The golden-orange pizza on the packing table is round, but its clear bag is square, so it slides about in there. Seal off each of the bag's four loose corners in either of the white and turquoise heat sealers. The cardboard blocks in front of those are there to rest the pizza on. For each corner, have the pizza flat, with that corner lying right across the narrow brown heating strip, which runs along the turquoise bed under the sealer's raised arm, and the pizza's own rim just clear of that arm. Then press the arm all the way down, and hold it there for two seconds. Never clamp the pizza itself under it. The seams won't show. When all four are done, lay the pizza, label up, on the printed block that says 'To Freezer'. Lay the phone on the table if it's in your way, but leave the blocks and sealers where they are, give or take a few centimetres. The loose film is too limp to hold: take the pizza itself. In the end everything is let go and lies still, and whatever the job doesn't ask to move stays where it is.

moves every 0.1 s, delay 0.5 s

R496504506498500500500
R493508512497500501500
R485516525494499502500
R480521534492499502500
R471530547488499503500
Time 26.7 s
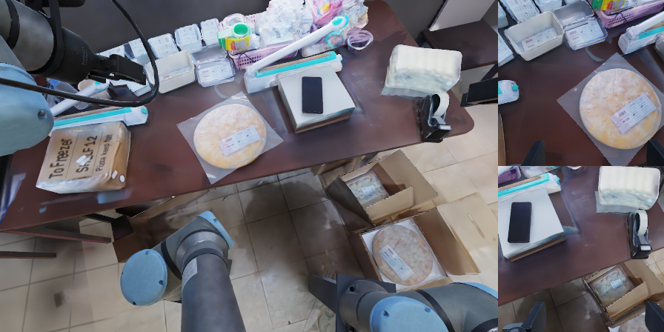C566 R595586313506587549599501486088 L429586340508587549599499485088

R467535554486499503500
R464539558484498504500
R465538558484498503500
R466538555486499503500
R467538553488499502500
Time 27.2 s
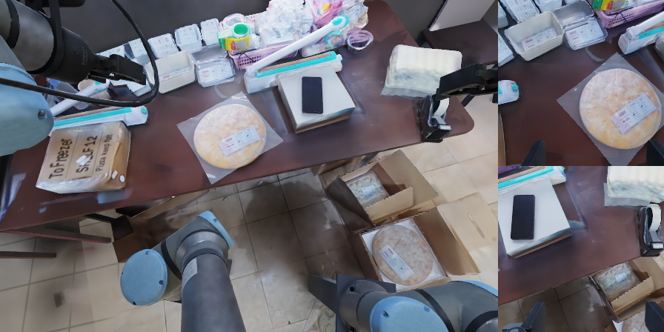C566 R590592322504591541599502487088 L429586340508587549599499485088

R468540551490499501500
R467543553491499500500
R468544551493499500500
R469543550495499500500
R469544550495499499500
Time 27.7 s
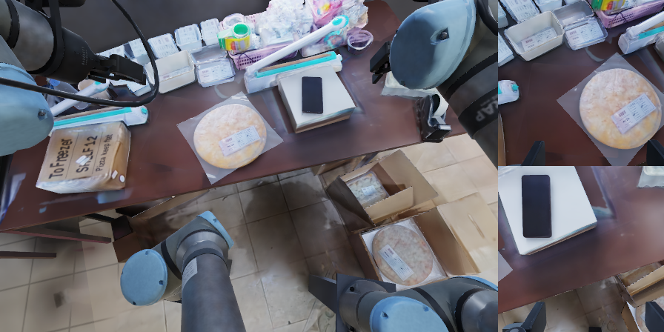C566 R574610348499598519599504488088 L429586340508587549599499485088

R468546552495499499500
R470548550495499499500
R472549546496499499500
R479544535497499499500
R485539526
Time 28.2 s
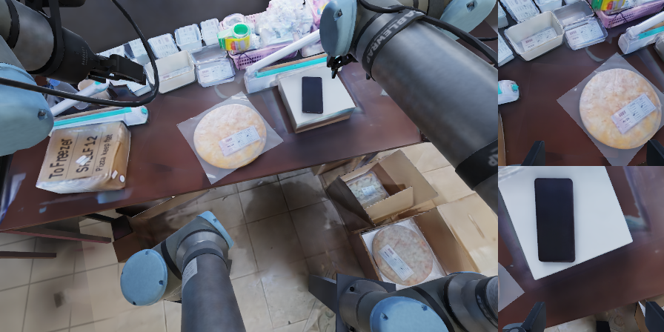C566 R559629371498600507599503489088 L429586340508587549599499485088

R494527514
R496520509
R499509504
R500505501
hold
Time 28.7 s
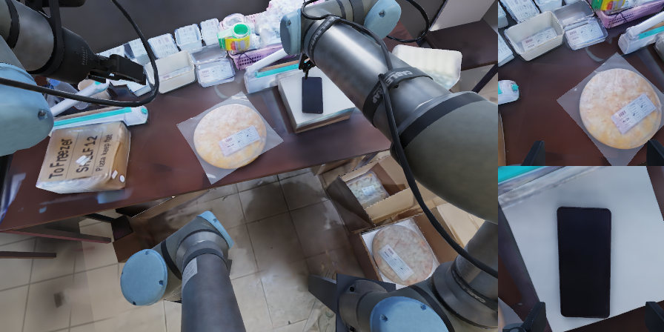C566 R547650392500600500600500491088 L429586340508587549599499485088

hold
hold
hold
R500507500
R500513500
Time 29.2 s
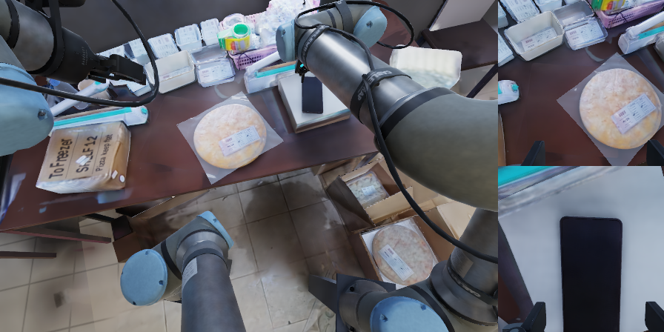C566 R546656395500600500600500491088 L429586340508587549599499485088

R500526500
R500534500
R500535499
R500531499
R500522499
R500517500
R499509500
R500507500
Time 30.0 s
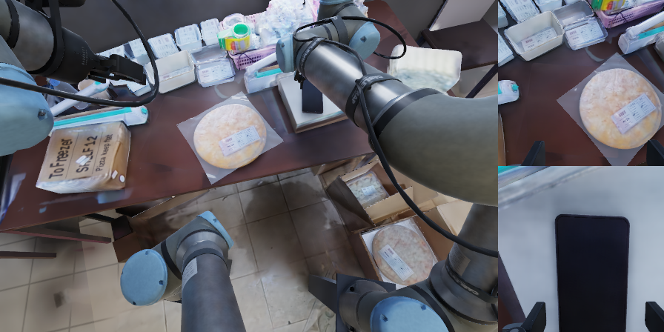C566 R546666395500600500600500491088 L429586340508587549599499485088

R500503500
R500503500
R500501500499500500460
R500501500499500500460
R500500500499500500460
